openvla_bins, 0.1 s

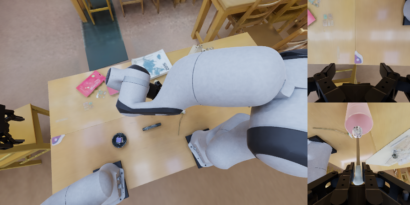R 69 -34 676, 74 20 64, 3 -96 27, 15. L -550 115 506, 0 32 95, 32 90 -30, 85. Camera 862, 1 -32 -95

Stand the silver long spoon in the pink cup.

128 135 145 128 128 128 0 128 128 128 128 128 128 255
